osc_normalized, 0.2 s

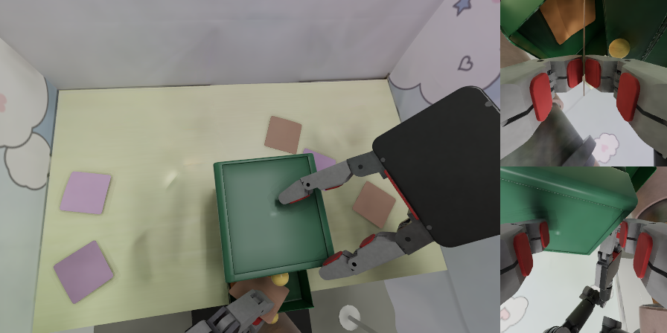R 274 -36 246, -26 61 -75, -94 -33 6, 106. L 147 24 107, 25 -76 -60, 71 -28 65, 9. Camera 285 102 629, 26 -14 -95, -11 -99 12

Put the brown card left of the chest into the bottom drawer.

[0.000, 0.000, 0.000, 0.000, 0.000, 0.000, -0.99, 0.080, -0.042, -0.070, -0.039, 0.014, 0.010, 0.85]
